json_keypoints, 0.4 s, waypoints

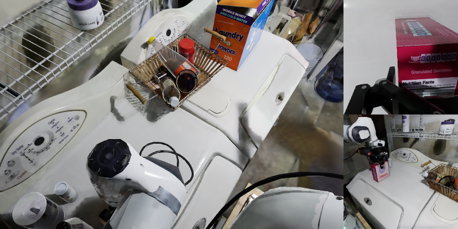R 375 99 101, 9 1 -100, -4 100 0, 83. Camera 175 163 790, 34 -46 -82, -79 -61 1
{"arm": {"points": [364.8, 98.2, 220.5, 377.2, 47.6, 100.8, 373.2, 150.5, 101.2]}}

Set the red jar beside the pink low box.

{"arm": {"points": [376.1, 57.0, 303.8, 387.5, 3.5, 185.2, 391.2, 106.6, 183.9]}}
